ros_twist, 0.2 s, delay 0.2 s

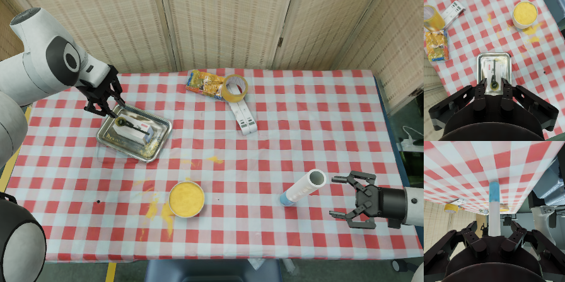R 360 -355 168, 22 89 -41, -97 24 0, 85. L 635 271 183, -11 -23 -97, -91 42 0, 36. Camera 231 -42 878, 38 2 -92, 0 -100 -2

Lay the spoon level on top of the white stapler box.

finished: true
